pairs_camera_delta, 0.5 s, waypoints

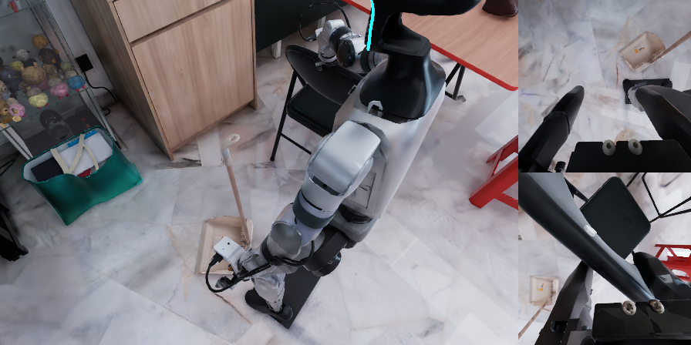R 231 -348 1106, 26 11 96, 94 -26 -22, 53. L -78 272 909, -40 41 82, 59 -57 57, 69. Camera 1449, 0 -55 -83

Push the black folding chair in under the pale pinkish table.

R: position x=+17 y=-4 z=+0 rotation rx=+2.0 ry=+2.4 rz=+2.4 grip=-42 | L: position x=+0 y=+0 z=+0
